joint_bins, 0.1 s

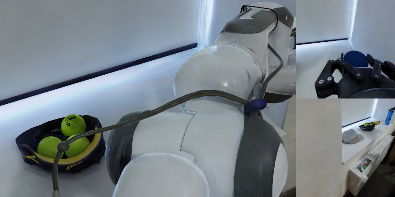R joints -33 56 -12 -65 92 144 78, 739 -546 220, 88 -7 -47, -8 -100 0, 77. Camera -123 -2 919, 73 -24 -64, -32 -95 0

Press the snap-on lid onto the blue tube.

128 128 128 128 128 128 128 107
